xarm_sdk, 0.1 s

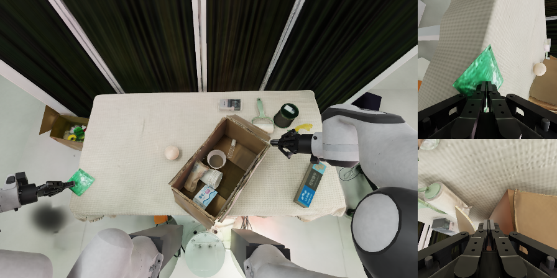R 466 -275 102, 23 71 -67, -95 32 0, 1. L 252 598 23, 39 -72 -57, 27 -50 82, 1. Camera 178 -16 864, 36 3 -93, 6 -100 -1
right.set_servo_cartesian([465.7, -275.0, 102.2, 179.8, 47.9, -108.5])
right.set_gripper_position(13)
left.set_servo_cartesian([252.5, 597.9, 23.2, 124.5, 0.1, 28.6])
left.set_gripper_position(15)

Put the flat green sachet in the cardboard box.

right.set_gripper_position(3)
left.set_servo_cartesian([243.1, 617.3, 45.9, 119.7, -0.2, 28.6])
left.set_gripper_position(150)
